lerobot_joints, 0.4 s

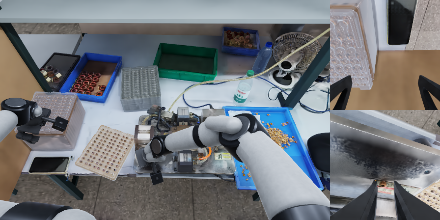R joints -74 -6 -113 -68 -44 -9 -33, 406 102 61, 32 12 -94, -34 94 0, 21. L joints -58 69 -63 -79 -23 5 -67, 435 520 210, 1 33 -94, -100 1 -1, 85. Camera 19 29 877, 62 1 -78, 1 -100 0
{"right_j1.pos": -74.0, "right_j2.pos": -6.4, "right_j3.pos": -113.1, "right_j4.pos": -67.9, "right_j5.pos": -43.6, "right_j6.pos": -8.8, "right_j7.pos": -33.2, "right_grip.pos": 24, "left_j1.pos": -58.3, "left_j2.pos": 69.3, "left_j3.pos": -62.9, "left_j4.pos": -78.5, "left_j5.pos": -22.6, "left_j6.pos": 4.9, "left_j7.pos": -67.3, "left_grip.pos": 95}

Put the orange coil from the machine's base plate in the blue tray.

{"right_j1.pos": -72.0, "right_j2.pos": -6.1, "right_j3.pos": -112.0, "right_j4.pos": -67.2, "right_j5.pos": -45.8, "right_j6.pos": -9.2, "right_j7.pos": -33.9, "right_grip.pos": 24, "left_j1.pos": -58.3, "left_j2.pos": 69.3, "left_j3.pos": -62.9, "left_j4.pos": -78.5, "left_j5.pos": -22.6, "left_j6.pos": 4.9, "left_j7.pos": -67.3, "left_grip.pos": 96}
